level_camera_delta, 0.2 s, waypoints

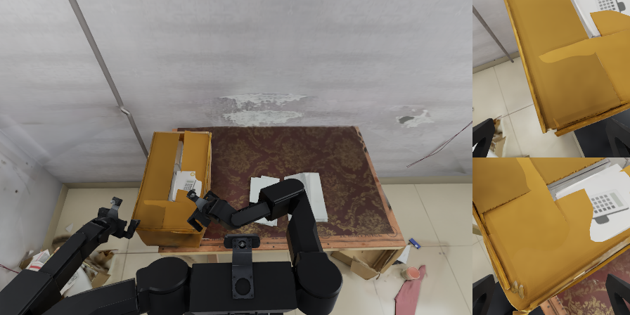R -128 999 407, -55 77 33, 51 0 86, 99. L -395 991 372, 23 76 60, 93 0 -36, 99. Camera 1309, 2 83 55, 100 -2 0

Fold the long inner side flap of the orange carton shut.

done
